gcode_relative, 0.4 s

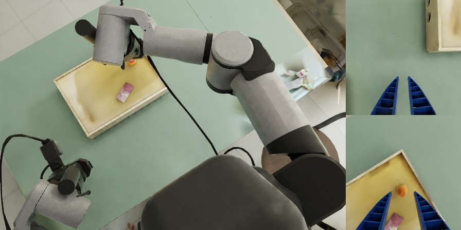R 526 -99 131, 23 -14 -96, -50 -87 1, 44. L 325 229 90, 37 0 -93, 0 -100 0, 17. Camera 153 -23 983, 16 -10 -98, -54 -84 0

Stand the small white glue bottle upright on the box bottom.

T1 G91 G1 X0.5 Y0.0 Z57.6 A0.2 B-0.1 C-0.1 S51.9
T2 G91 G1 X0.0 Y0.0 Z0.0 A0.0 B0.0 C0.0 S17.6
